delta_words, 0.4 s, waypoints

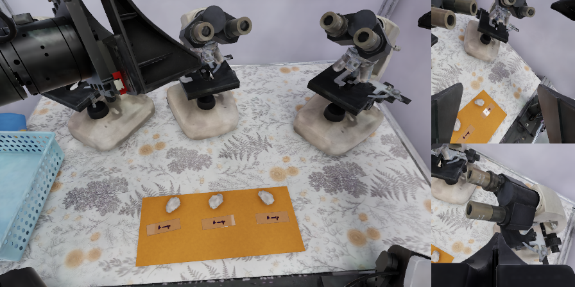R 288 166 342, -47 28 84, 84 -15 52, 0. L -58 173 261, 77 10 63, 59 -49 -64, 87. Camera 571, -1 79 61, 100 1 0

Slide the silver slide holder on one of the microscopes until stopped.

R right 67 down 90 away 31 tipaway 13 ccw 7 tipright 30
